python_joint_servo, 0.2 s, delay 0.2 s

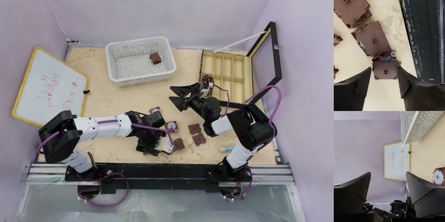R joints 27 95 22 75 -17 90, 320 -53 179, 72 69 0, 0 0 -100, 77. L joints -63 87 51 -39 13 45, 115 48 55, -11 -33 -94, -94 34 -1, 56. Camera -186 12 975, 46 -4 -89, 0 -100 4
right.servo_j([0.464, 1.660, 0.381, 1.302, -0.305, 1.575])
right.gripper.move(0.077)
left.servo_j([-1.095, 1.520, 0.896, -0.682, 0.230, 0.791])
left.gripper.move(0.056)

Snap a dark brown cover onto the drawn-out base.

right.gripper.move(0.078)
left.servo_j([-0.919, 1.310, 0.866, -0.694, 0.378, 0.703])
left.gripper.move(0.015)
